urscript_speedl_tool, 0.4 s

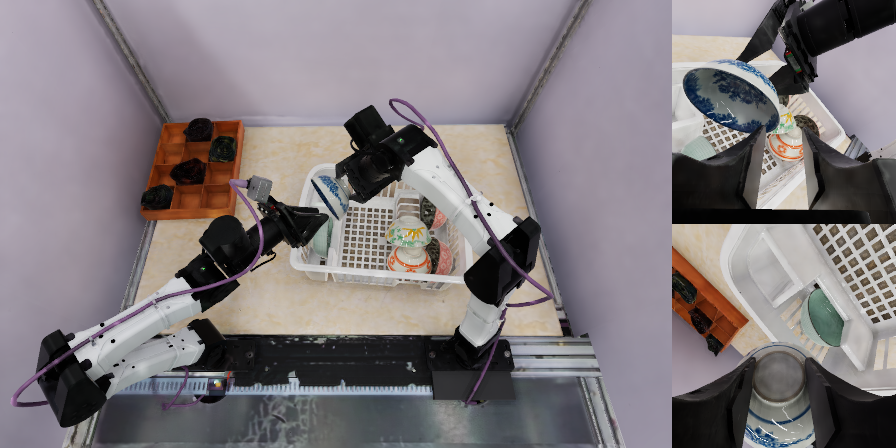R 8 698 490, -22 87 43, 54 48 -69, 48. L -58 651 387, 73 -2 69, 58 -52 -63, 34. Camera 947, -2 87 48, 100 3 0

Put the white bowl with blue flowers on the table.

speedl(in_tool([0.001, 0.002, 0.000, -0.01, 0.00, 0.00]), a=5) # right
rq_move(243) # right
speedl(in_tool([0.000, 0.000, 0.000, 0.00, 0.00, 0.00]), a=5) # left
rq_move(156) # left
